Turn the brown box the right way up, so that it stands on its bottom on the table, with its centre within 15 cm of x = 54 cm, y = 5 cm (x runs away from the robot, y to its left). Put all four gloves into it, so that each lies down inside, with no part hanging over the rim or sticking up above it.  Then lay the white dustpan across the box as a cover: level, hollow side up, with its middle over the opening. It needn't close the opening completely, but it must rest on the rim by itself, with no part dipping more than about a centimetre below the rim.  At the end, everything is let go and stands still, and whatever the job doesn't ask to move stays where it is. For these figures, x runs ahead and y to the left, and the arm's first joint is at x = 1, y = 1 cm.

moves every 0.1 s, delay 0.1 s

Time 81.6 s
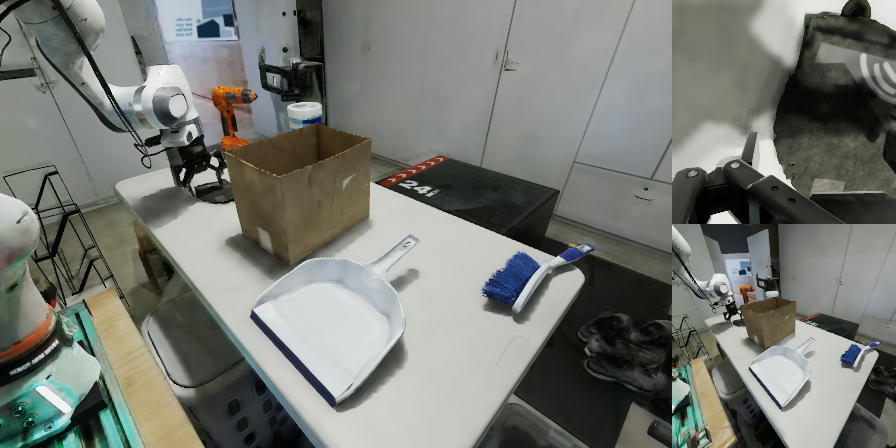C533 R400615469507600505572491569089e380483370

R500513496
R500507496500500500493
R500502496500500500493
R500499496500500500484
R500497497500500500490
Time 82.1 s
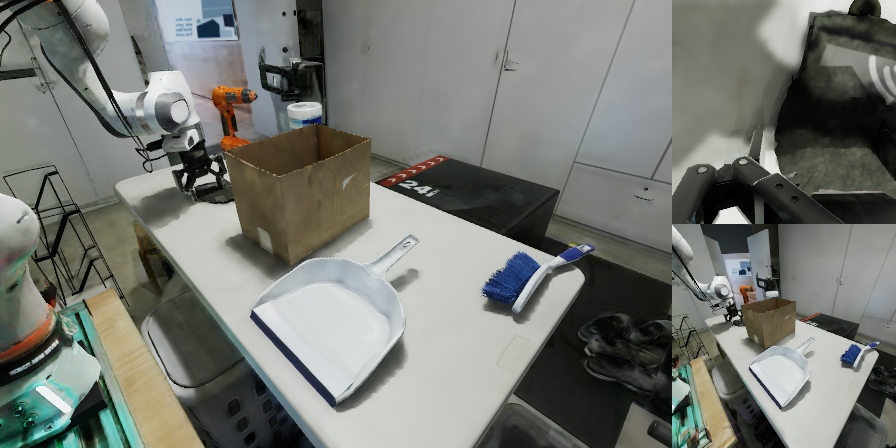C533 R400617469507600505572492569081e380484372

R500495497500500500479
R500494497500500500488
R500493496500500500476
R499495494500500500485
R499496493499500500460
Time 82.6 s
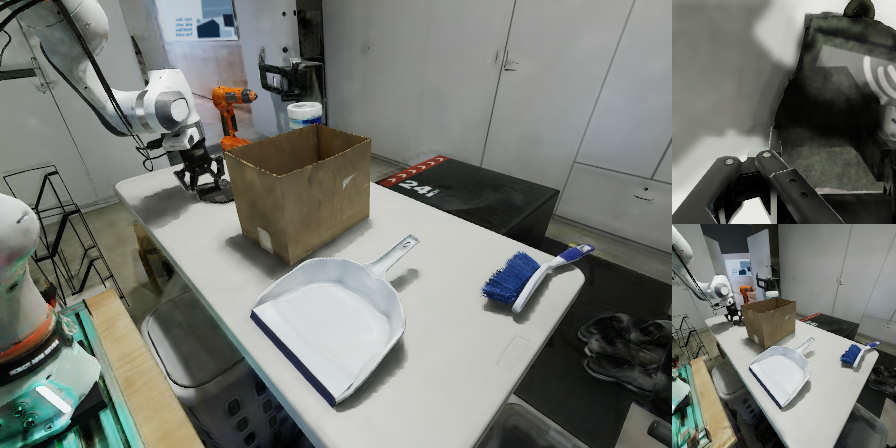C533 R401616470507600506572491569055e380484372

R499497493499500500460
R499498492499500500460
R499498492499500500460
R499498492
R499498492
R499498493
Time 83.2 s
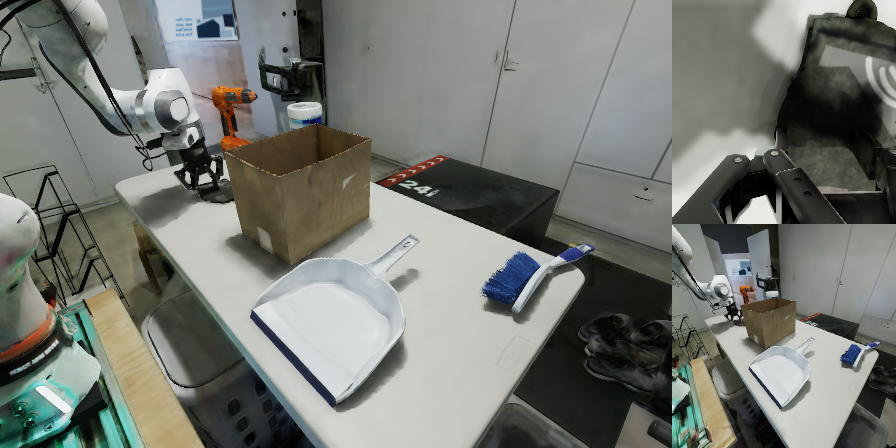C533 R401616470507600506572491569051e380483371

R500497494
R500497496
R500489498
R500481500
R501461500500499500490
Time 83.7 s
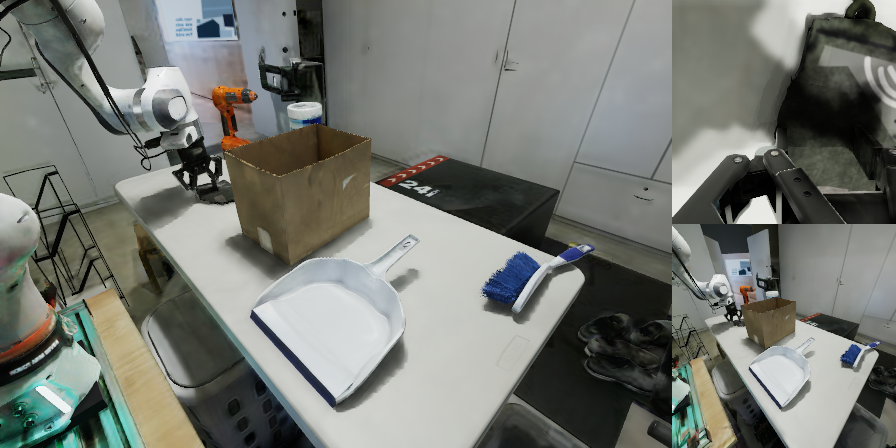C533 R400614468507600506572491569051e380482369

R502444500500497500490
R508427498500489500490
R514417497499480500490
R519414494499473501490
R523414493499468501490
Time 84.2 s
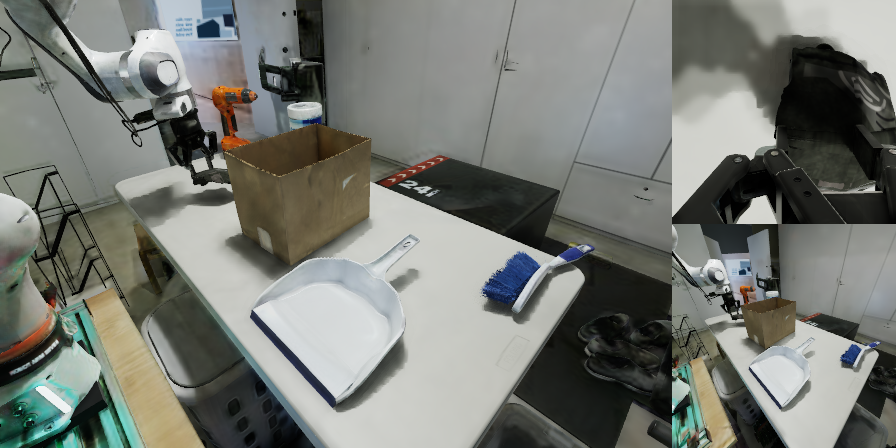C533 R403593466507600505564491576051e378477357

R520431495499472502490
R514447498499477503490
R506471504499485503490
R500489508500491504490
R497500511500495504490
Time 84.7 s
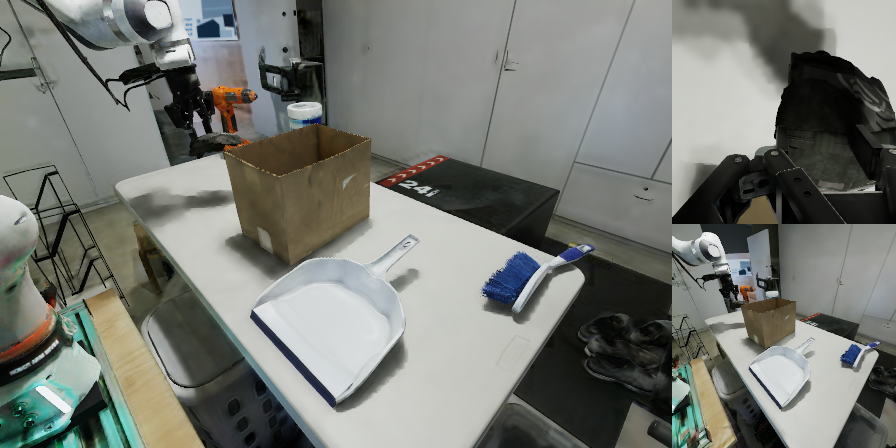C533 R410569461508600505541492591051e377474345

R497504511500497504490
R497504512500497504490
R497504512500498504490
R499503512500498503490
R501502510
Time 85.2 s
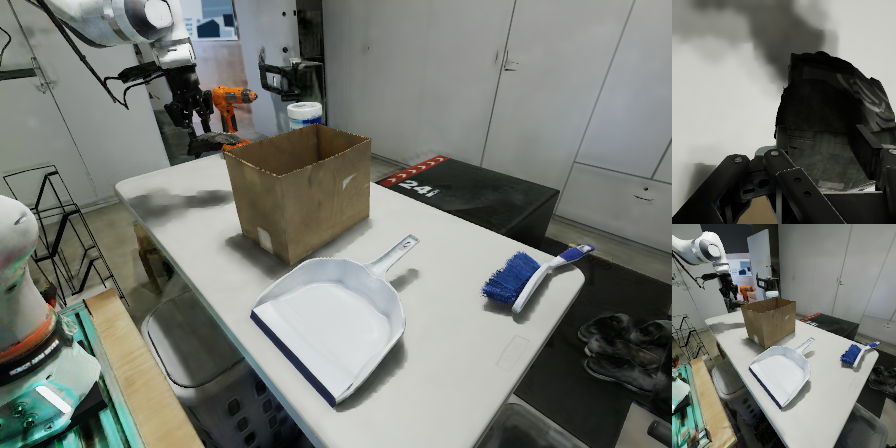C533 R409569462505600505538493592051e377474346

R501501507
R500500504
hold
R499498499
R499498497
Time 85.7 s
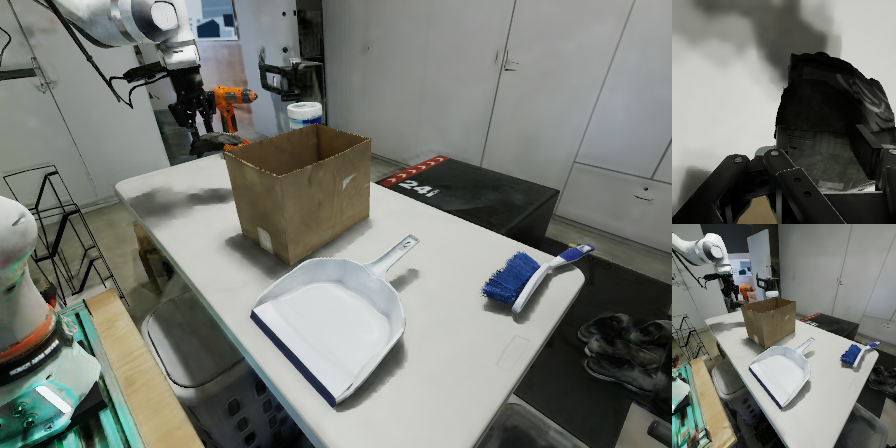C533 R409570464504600505537494593051e378475349

R500499497
R500499497
R500499497
R499499497
R499499497
R499499497
R507492493500494500490
R515485489500488500490
R533470480499474500490
R547456473498463500490
